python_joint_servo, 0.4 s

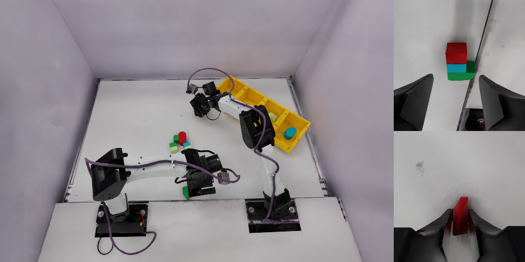R joints 26 137 106 -19 -20 -21, 502 -11 21, 39 57 -73, 81 -59 -2, 21. L joints -74 99 70 -52 2 11, 91 12 73, 1 -16 -99, -99 -11 0, 64. Camera -171 6 947, 51 -1 -86, -2 -100 0
right.servo_j([0.447, 2.395, 1.847, -0.333, -0.343, -0.363])
right.gripper.move(0.021)
left.servo_j([-1.287, 1.720, 1.225, -0.916, 0.032, 0.186])
left.gripper.move(0.064)

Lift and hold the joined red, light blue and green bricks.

right.servo_j([0.444, 2.369, 1.878, -0.404, -0.339, -0.364])
right.gripper.move(0.000)
left.servo_j([-1.285, 1.748, 1.212, -0.868, 0.034, 0.179])
